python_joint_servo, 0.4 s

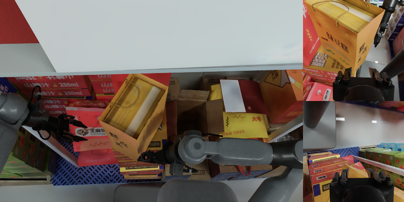R joints 30 47 -56 131 2 0 -64, 274 76 6, 4 51 -86, -3 86 51, 52. L joints 56 40 -15 -103 -78 1 74, 337 304 136, 5 -65 -76, -97 -20 11, 52. Camera 33 57 1077, 43 0 -90, 4 -100 2
right.servo_j([0.523, 0.821, -0.978, 2.294, 0.027, -0.005, -1.117])
right.gripper.move(0.052)
left.servo_j([0.974, 0.703, -0.253, -1.800, -1.364, 0.025, 1.290])
left.gripper.move(0.052)

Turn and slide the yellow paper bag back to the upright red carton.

right.servo_j([0.854, 1.159, -1.180, 2.413, -0.276, -0.168, -1.275])
